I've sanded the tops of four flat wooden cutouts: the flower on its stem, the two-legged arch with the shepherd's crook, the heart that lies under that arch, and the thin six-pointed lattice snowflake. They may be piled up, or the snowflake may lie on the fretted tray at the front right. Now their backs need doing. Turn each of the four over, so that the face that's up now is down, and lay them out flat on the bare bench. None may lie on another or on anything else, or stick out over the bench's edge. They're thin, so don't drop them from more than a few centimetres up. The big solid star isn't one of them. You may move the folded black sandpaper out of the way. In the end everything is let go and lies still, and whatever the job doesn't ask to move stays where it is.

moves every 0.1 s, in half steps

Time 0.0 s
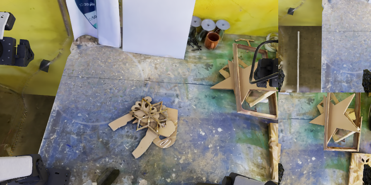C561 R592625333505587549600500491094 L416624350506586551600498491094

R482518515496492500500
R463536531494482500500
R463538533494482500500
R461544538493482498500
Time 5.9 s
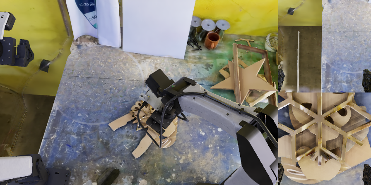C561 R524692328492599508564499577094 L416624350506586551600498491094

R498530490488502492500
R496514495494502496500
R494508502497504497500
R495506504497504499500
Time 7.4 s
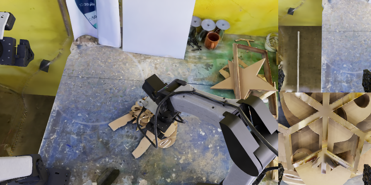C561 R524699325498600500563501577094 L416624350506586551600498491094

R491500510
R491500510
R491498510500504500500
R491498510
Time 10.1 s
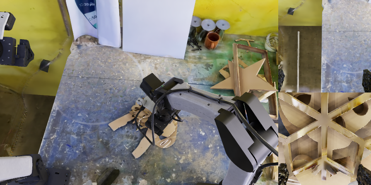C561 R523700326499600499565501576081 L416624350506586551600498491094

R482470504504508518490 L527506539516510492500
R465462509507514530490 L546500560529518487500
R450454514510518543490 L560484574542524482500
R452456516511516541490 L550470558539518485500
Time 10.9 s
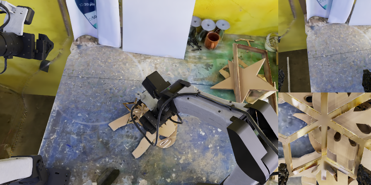C561 R514694327474597504572516568081 L428628365524570568596493474094

R430438528514516567490 L580438553558532478500
R428432531515514569490 L581430546560534478500
R430424528515510569490 L582422536560536478500
R431418526516508571490 L582420525560536478500
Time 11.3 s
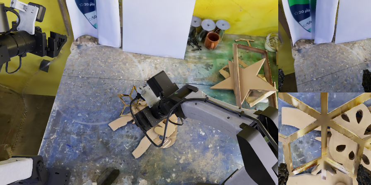C561 R506689328452587509571532563081 L439626372539552576591492459094

R437410519517506573490 L583424510560538478500
R440404516517504573490 L585428498559540480500
R446396510517500575490 L585434483559542480500
R449388506519496574490 L586436472557544481500
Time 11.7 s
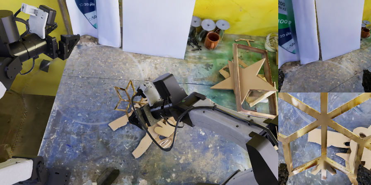C561 R500682328431572513563549561081 L450624372556533576582495443094

R456382497519492574490 L584442456557544481500
R460376491522488575490 L580442447557544481500
R468372482524484574490 L575446433557546481500
R475370473525480572490 L571446427556546483500
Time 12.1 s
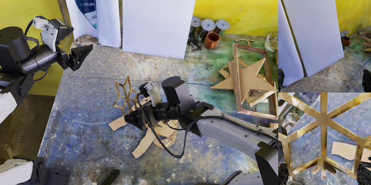C561 R495673325415550513546563562081 L462625366572514568569501427094

R482368464527476571490 L565450416556546483500
R490366455528474569490 L561454407554544484500
R495386463527478556490 L542456424544534488500
R497416458522480543490 L535458421543532488500
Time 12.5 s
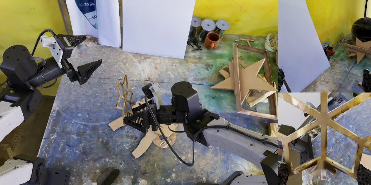C561 R493663320405529507526570567081 L470625356584499555555512417094

R498442449519482533490 L532464415544534488500
R501460451516484526490 L530476420537530490500
R502458465517488523490 L525480414537532490500
R498450477521490522490 L521480409540532492500
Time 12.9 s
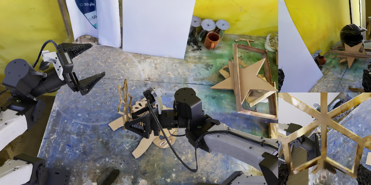C561 R494663316403523504520572567081 L474625346590489542544522413094

R501450485520492520490 L518484410538530492500
R503456484519492516490 L517488404538530492500
R502460482518492515490 L512492401538530492500
R502462482518492515490 L510496402536528493500
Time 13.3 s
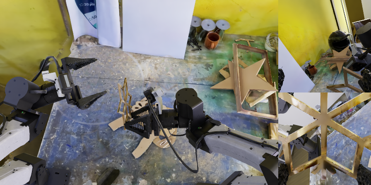C561 R494661315402521504518571568081 L477627333594482527532533411094

R501464487518492513490 L508510418522524496500
R499470492514494510490 L506520436512518498500
R499480498509496507490 L503528450503514501500
R500488500508500504490 L502528461498510501500
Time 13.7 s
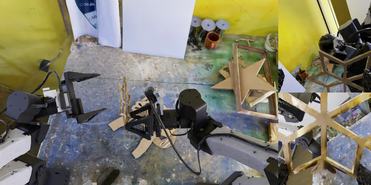C561 R494657314401516502512568572081 L478632324596481518524537410094

R501496502 L501522468498508501500
L503520473498508501500
R501504504 L500514478498506501500
R501504504 L506504483500508500500
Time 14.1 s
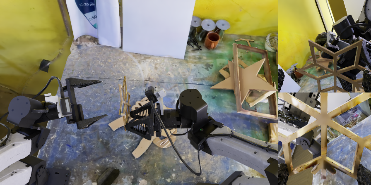C561 R494656314401515502511567573081 L478636322597482517522535409094

R501504504 L512498487500510500500
R500504504 L513496489500508500500
R500504504 L512494493498508501500
R501504502 L513490495500508500500
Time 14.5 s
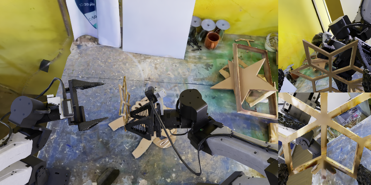C561 R494656314401515501511566574081 L479636320597483514519535408094

R501502502 L514490497500508500500
L515486499499508498500
L510480498503506497500
L508476499505504496500
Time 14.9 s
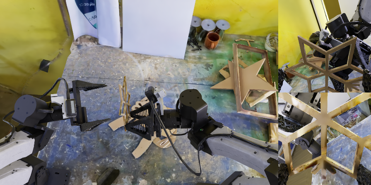C561 R494656314401515502512566574081 L481638320598484512517532407094

L504474499506502498500
L504474499506502498500
L504476499506502498500
L504478499506502498500
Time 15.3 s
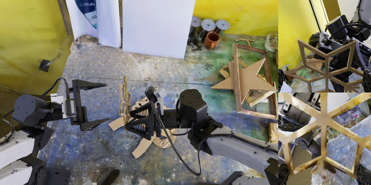C561 R494656314401515502512566574081 L481637320598483511516533407094

L502482499
L502490499
hold
hold
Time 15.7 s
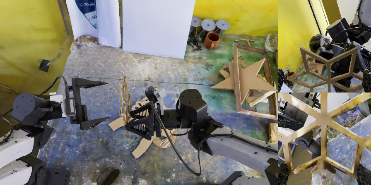C561 R494657314401516502512567574081 L482635320598483511516534407094

hold
hold
hold
hold
L507498497500504500500
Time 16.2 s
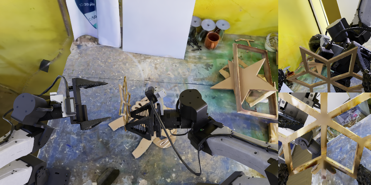C561 R494657314401516502512567573081 L482635320598483510516534407094

L515496494497508499500
L518496496497508499500
L513502501497506499500
L511500502497504499500
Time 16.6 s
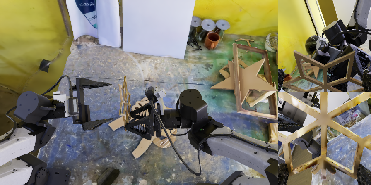C561 R494657314401516502512567573081 L484635319598483507512533406094

L513498501499506498500
L517494500499506498500
L516494503499506498500
L509496501
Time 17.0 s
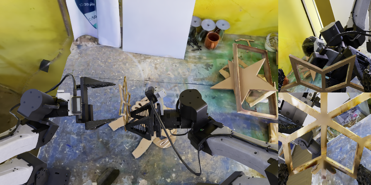C561 R494657314401516502512567573081 L487634319599483503509533406094

L505498502
hold
hold
hold
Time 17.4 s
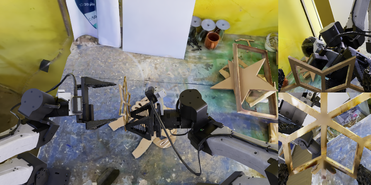C561 R494657314401516502512567573081 L487634319599483503508533406094

hold
hold
hold
hold
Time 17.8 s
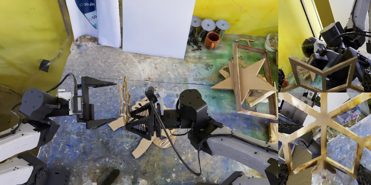C561 R494657314401516502512567573081 L487634319598483503508533406094

hold
hold
hold
hold
L504502500498502501500
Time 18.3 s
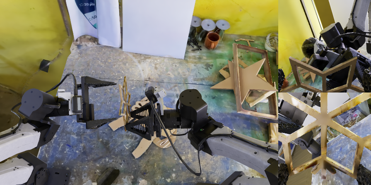C561 R494657314401516502512567573081 L487634319598482503508533406094

L509500501
L509500501
L507496502500502500500
L503496503
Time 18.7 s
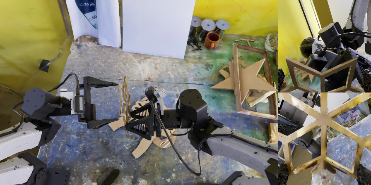C561 R494657314401516502512567573081 L488634319599483501507532405094

L503496503
hold
hold
L507498502498502501500
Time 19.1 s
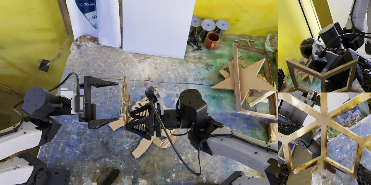C561 R494657314401516502512567573081 L489634319598483501506532406094

L511498502
L513498501498504501500
L511500502498504501500
L511500502
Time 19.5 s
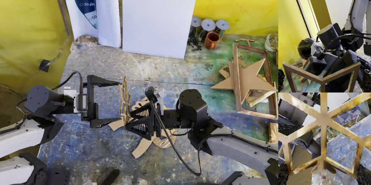C561 R494657314401516502512567573081 L491634319599483499504531405094

L511498500498504501500
L506496500
L503496503
hold
